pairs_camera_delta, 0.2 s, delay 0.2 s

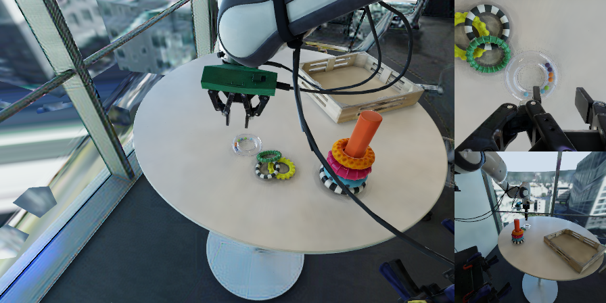R 25 -74 630, -1 70 71, -98 -14 12, 42. Camera 499, -1 -69 -72

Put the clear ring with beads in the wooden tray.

position x=-1 y=-1 z=+15 rotation rx=+1.1 ry=+1.5 rz=-0.1 grip=+1
